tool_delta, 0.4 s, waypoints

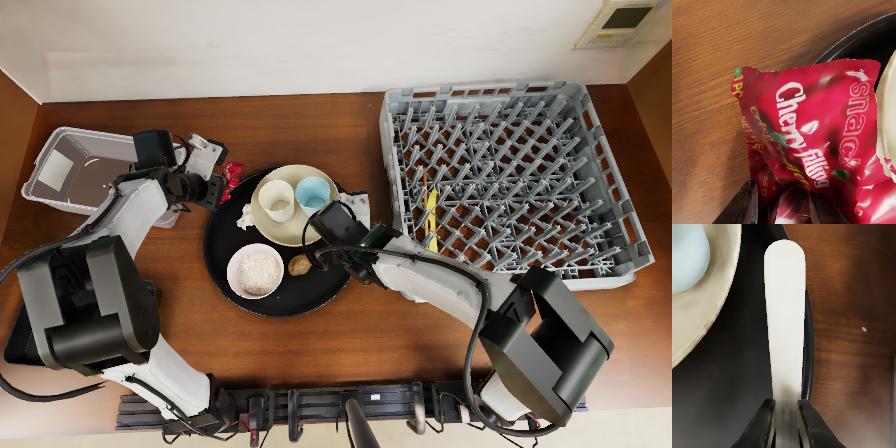R 40 724 258, 1 87 50, 99 -7 10, 12. L -256 712 371, 27 84 47, 92 -8 -39, 25. Camera 794, 0 93 37, 100 0 0

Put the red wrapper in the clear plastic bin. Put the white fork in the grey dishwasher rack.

R546547441504496505488 L520465459518507477493
